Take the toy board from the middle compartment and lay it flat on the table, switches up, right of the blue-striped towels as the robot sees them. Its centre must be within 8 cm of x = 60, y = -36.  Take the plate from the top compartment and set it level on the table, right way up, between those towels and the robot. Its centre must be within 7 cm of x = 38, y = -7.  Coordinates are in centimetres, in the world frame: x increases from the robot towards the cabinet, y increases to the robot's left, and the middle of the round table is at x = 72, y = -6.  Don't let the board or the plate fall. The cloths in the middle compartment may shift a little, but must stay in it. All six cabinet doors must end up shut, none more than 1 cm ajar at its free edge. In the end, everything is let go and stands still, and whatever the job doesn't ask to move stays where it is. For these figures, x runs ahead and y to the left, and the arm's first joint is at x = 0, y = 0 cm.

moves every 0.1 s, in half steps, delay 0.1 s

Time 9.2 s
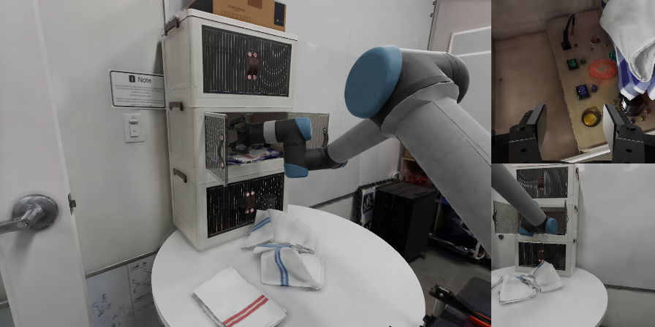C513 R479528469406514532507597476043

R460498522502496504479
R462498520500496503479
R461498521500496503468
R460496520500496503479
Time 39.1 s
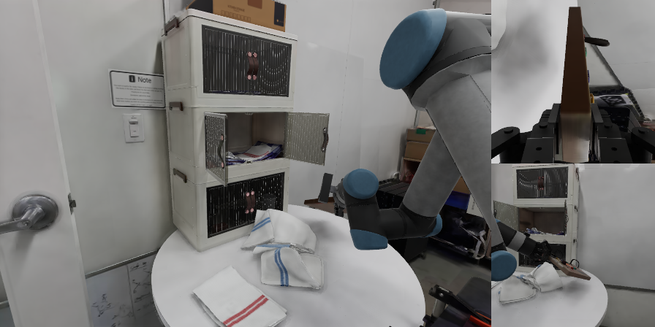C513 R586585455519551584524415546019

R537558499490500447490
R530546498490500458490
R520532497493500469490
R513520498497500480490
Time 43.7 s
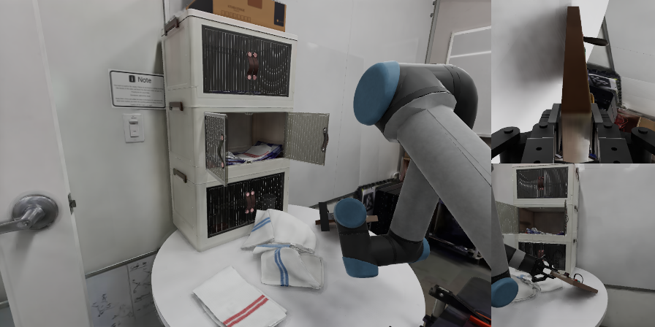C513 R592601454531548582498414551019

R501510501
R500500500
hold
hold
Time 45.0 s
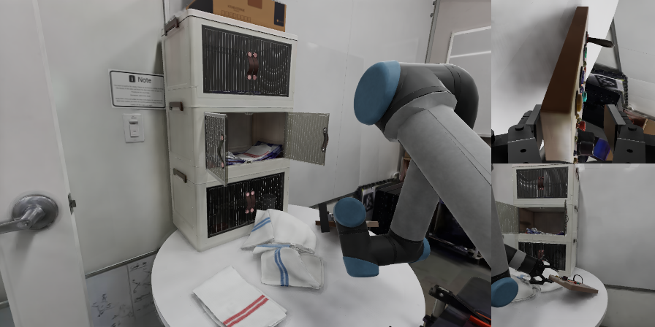C513 R592604453532551580498416554044

R503554491487500499509
R503544494490500499500
R503544497490500499509
R504546498489500500508
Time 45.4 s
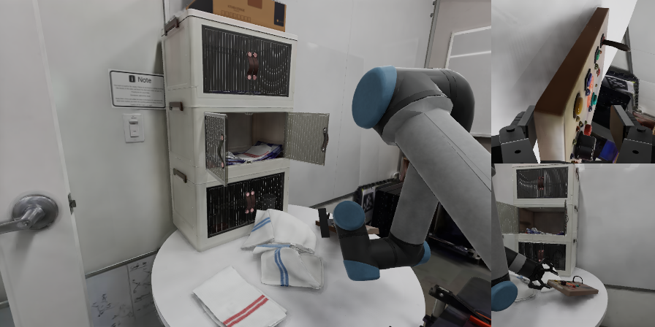C513 R592609452532555577498419558053

R503550500487500499508
R503552500486500500508
R503548500487500499500
R503548503486500500505
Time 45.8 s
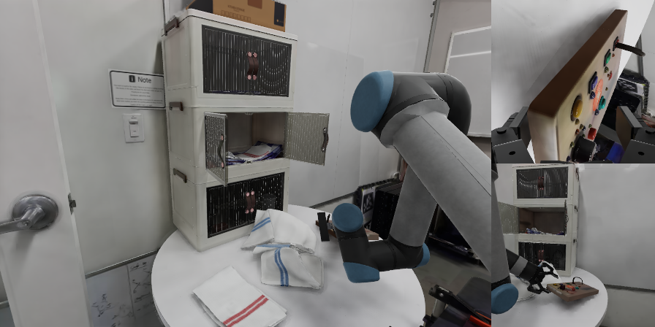C513 R592614452532558575498422562061

R503546506486500500505
R502544507486500500505
R502540507489500500505
R502538507489500500500
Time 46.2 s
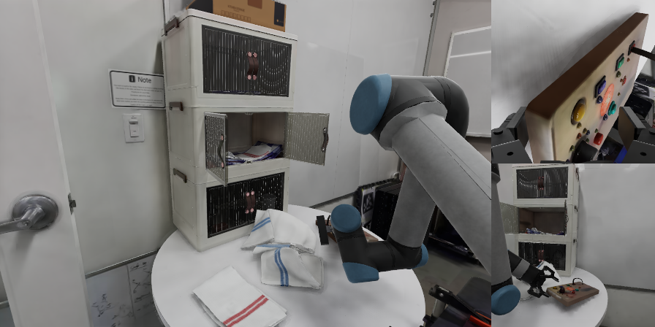C513 R592619452532562571497425567066

R503536506490500499500
R503534506490500499500
R502528504492500500500
R503520497493500499500
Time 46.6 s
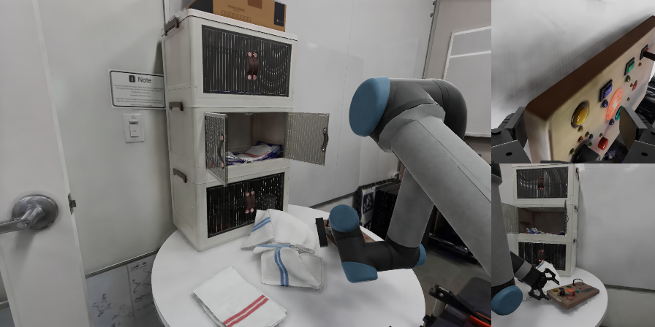C513 R592623453532565569497428570067

R503514491494500500500
R502508489
R502506486494500500500
R502502486
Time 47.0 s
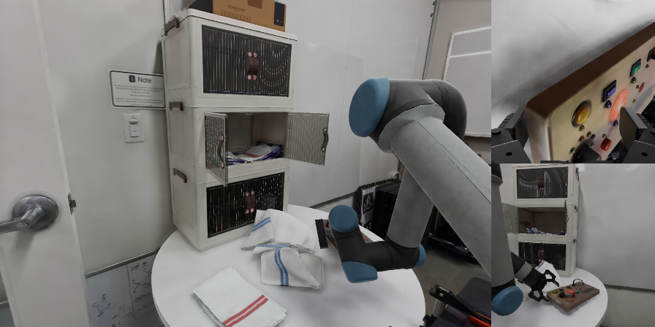C513 R593624452532567567497430571066

R502502486
R502500486
R501500487497500500500
R502500489
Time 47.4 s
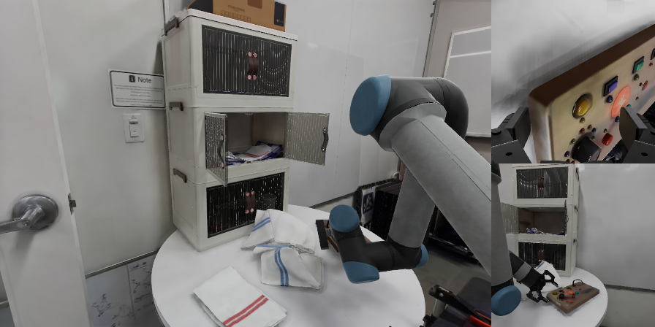C513 R593625450532568566497431573066

R501500490
R501500493
R501500493
R501500493497500500500
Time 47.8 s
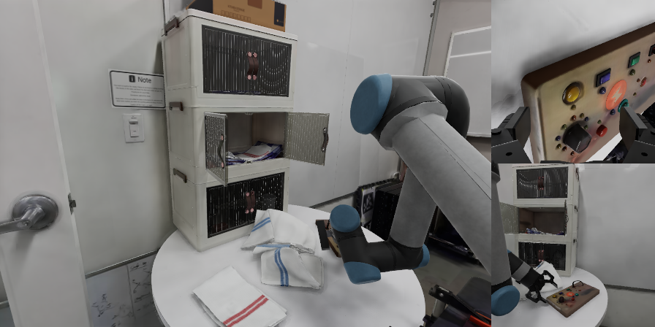C513 R593625449532569565497432573066

R500500492
R500500492
R500500492
R500500492
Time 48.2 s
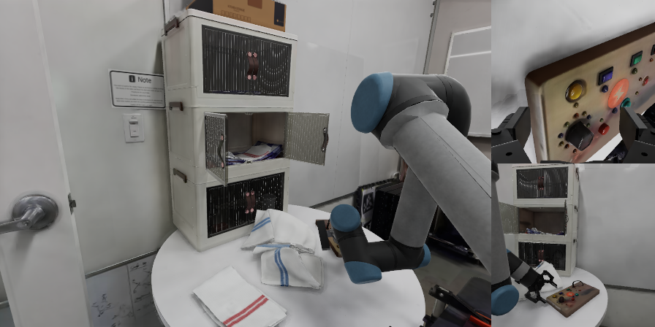C513 R593624448532569564497433574066

R500500492
R500500492497500500500
R500500492
R498500493
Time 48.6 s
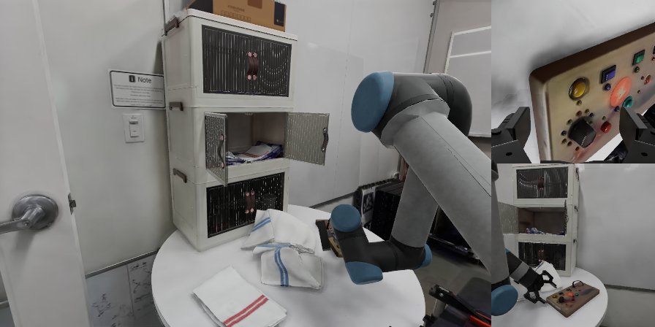C513 R593624447532570564497433574066

R498500496
hold
hold
hold
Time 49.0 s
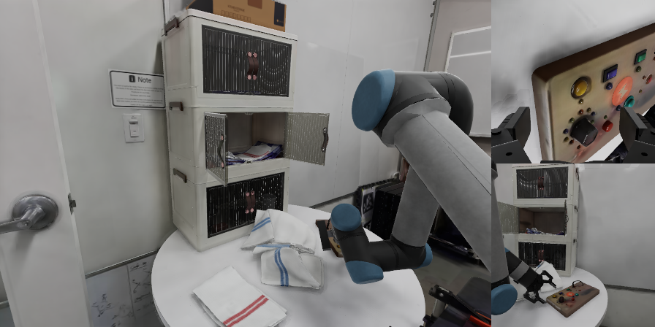C513 R593624447532570563497434575066

hold
R500456492
R501410484
R495368482503498508500
R488340481505498515500
R474326484511498529500
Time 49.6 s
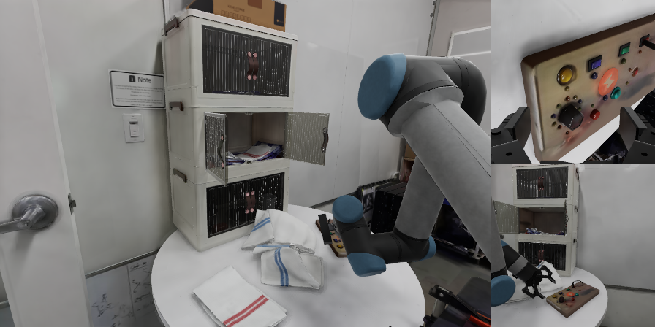C513 R593616445532570564498433575066

R463322490514496541500
R455320493516496550500
R463364495513496542500
R459362497514496543500
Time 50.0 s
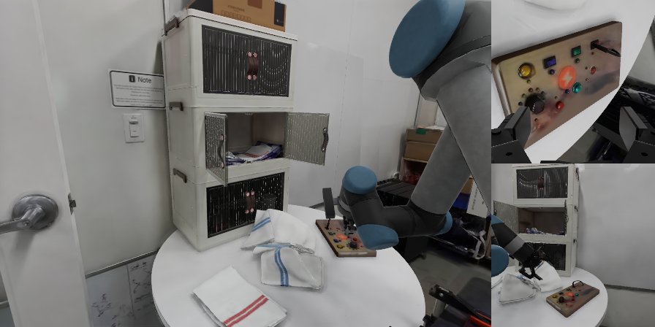C513 R589594444520571568507430571066

R456358497516496548500
R452344499517496552500
R446332499520496557500
R443324499520496560500
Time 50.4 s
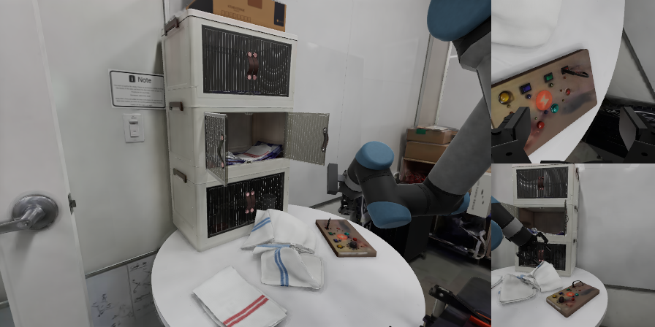C513 R583577444505569572519428567066

R458364498514498546500
R458362498514496546500
R458358498516496548500
R452344499517496552500
